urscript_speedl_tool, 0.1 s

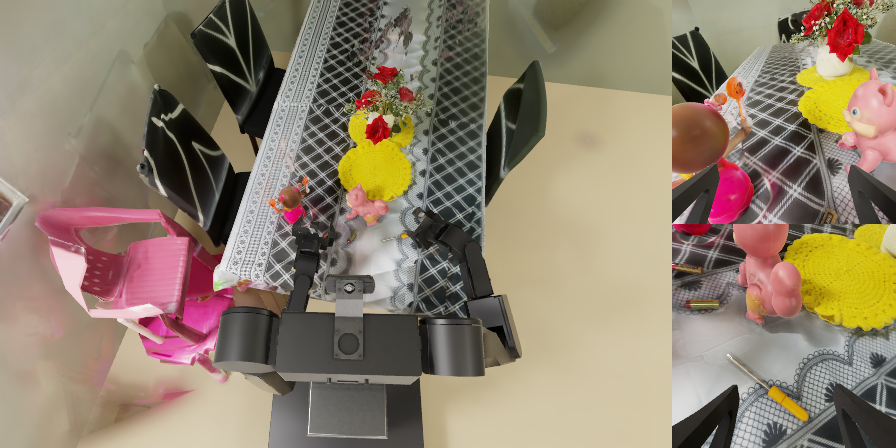R 224 1154 607, -52 61 60, 65 -17 74, 64. L -86 1141 625, 14 12 98, 98 14 -16, 88. Camera 1281, -2 88 47, 100 2 0

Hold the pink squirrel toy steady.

speedl(in_tool([-0.019, 0.007, 0.049, 1.00, -0.35, -0.88]), a=5) # right
rq_move(127) # right
speedl(in_tool([-0.004, 0.211, 0.101, -0.19, 0.43, 0.33]), a=5) # left
rq_move(37) # left
